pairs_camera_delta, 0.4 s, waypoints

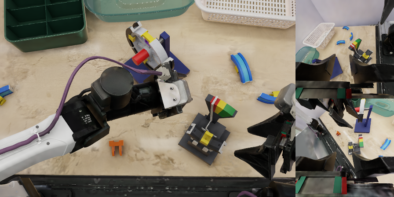R 192 82 587, -78 -23 58, 56 -67 49, 60. L 82 -23 672, 92 -24 30, 27 96 -7, 49. Camera 848, -1 -33 -94

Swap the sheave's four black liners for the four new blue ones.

R: position x=+0 y=+23 z=+118 rotation rx=+9.6 ry=+9.1 rz=-2.8 grip=+1 | L: position x=+0 y=+1 z=+3 rotation rx=-0.4 ry=-0.5 rz=+0.2 grip=+1
